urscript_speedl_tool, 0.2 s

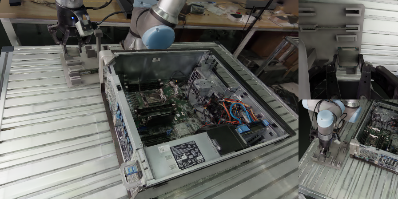R -212 394 558, -9 99 6, -89 -6 -45, 43. Camera 486, 15 73 67, 98 -20 0

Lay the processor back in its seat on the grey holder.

speedl(in_tool([0.007, -0.004, 0.120, 0.00, 0.00, 0.00]), a=5)
rq_move(156)
